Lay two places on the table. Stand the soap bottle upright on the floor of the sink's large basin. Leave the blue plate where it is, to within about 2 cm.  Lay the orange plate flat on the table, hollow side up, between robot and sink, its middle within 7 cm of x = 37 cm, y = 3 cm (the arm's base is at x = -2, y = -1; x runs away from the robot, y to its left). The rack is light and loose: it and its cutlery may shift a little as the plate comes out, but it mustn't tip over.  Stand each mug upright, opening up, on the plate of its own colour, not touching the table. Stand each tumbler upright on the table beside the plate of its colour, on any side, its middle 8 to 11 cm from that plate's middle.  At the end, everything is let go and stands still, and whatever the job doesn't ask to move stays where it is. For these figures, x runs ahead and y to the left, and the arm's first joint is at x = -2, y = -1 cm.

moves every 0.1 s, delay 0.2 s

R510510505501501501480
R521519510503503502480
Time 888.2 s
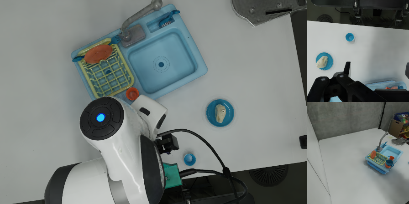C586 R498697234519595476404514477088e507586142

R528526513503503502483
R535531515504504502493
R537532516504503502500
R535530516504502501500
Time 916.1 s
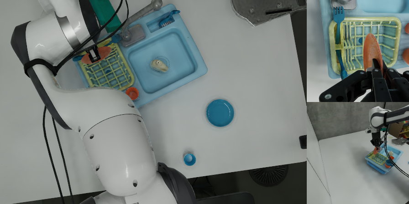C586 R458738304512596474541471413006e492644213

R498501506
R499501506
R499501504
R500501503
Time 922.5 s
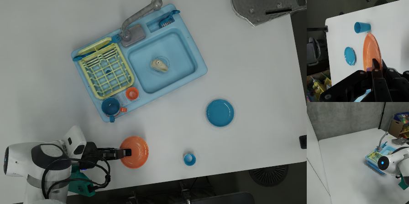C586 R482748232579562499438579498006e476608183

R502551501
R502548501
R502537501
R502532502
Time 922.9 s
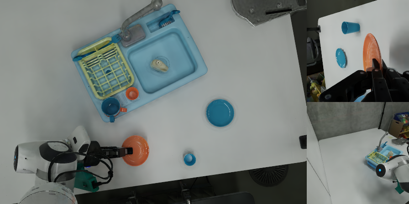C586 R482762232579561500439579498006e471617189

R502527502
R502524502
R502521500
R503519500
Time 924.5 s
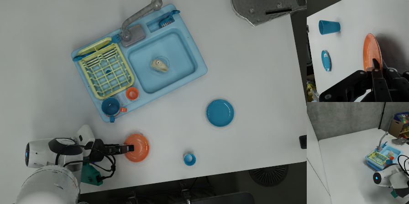C586 R481780233579561500439579498006e466631196

R503500496
R502499497
R501498499
R500497500
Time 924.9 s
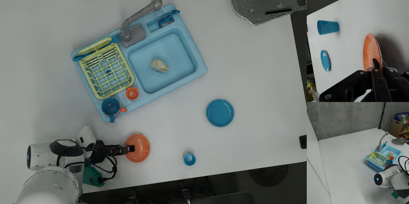C586 R482781232579561502439579499006e465631196

R500497501
R500497501
R499497501
R499497500
R499497500
R500498500
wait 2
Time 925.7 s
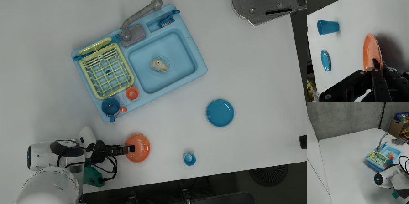C586 R482780233579561502439579499006e465631196

hold
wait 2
R500499500500500500519
R500499500500500500519
R490499499500500500518
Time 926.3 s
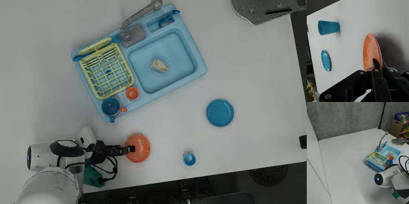C586 R482780232579561502439579499006e465631196

R480499499500500500509
R471499499
R465499498
R464487497499502503500
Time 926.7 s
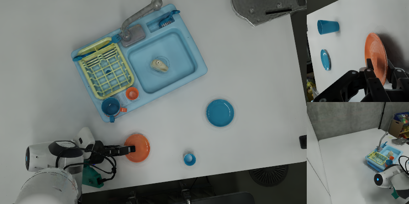C586 R480780233579562503438579498025e465630195

R465475496498503505500
R476459497498503510500
R487445498497503515500
R497436495496503518500
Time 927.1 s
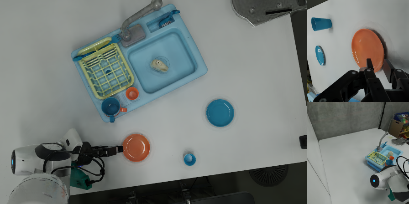C586 R470777233575566505434575499025e465628193

R502433493496503521500
R505450491496502516500
R505469489497502511500
R502488488497501506500
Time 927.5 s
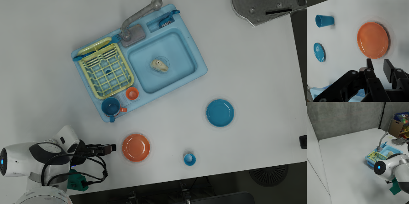C586 R466761235565576504424565499025e473613187

R499501488496501503500
R497505491496501502500
R496505494496502502500
R496504498497502502500
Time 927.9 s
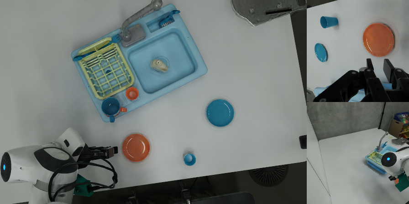C586 R468755233560580504420560499025e480605181

R498503501
R499502503
R499502503
R498502502
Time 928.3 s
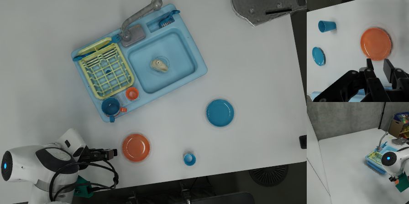C586 R468755232559581501419559499025e480605181

R497502502
R498502501
hold
hold
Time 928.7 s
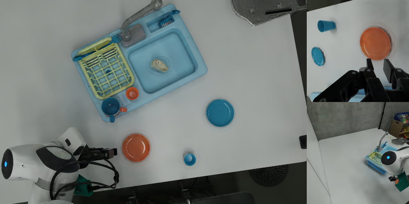C586 R467755232558581501419558499025e480606182

hold
hold
hold
hold
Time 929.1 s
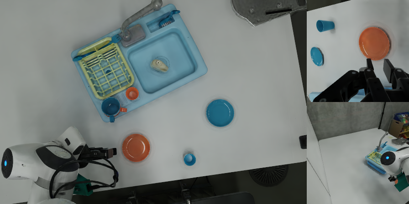C586 R467756232558581500419558498025e480606182

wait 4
R502479503501501500540
R503459506501501502540
R507445518502504507540
R512437528502506511540
R519447536503508515535
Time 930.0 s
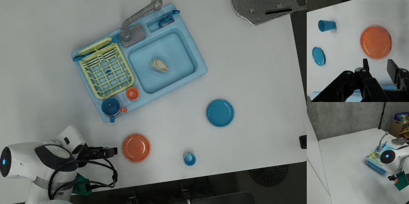C586 R467753234558582500418558500041e481605181

R524461538503510517526
R520478531503508515517
R517489531503508516509
R514495533503508517500
